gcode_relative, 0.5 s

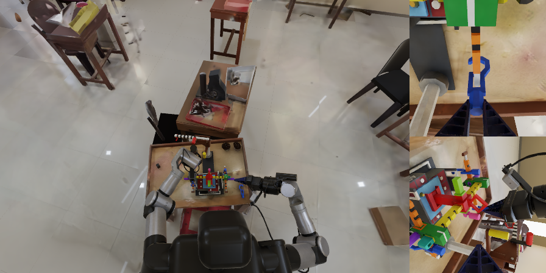R 368 -150 267, 24 87 -44, 15 42 90, 0. L 538 101 156, 25 -1 -97, 1 100 -1, 15. Camera 51 19 1338, 50 -1 -87, -4 -100 -2

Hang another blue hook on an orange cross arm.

T2 G91 G1 X-9.5 Y-0.5 Z-0.1 A-0.1 B0.1 C0.1 S0.0
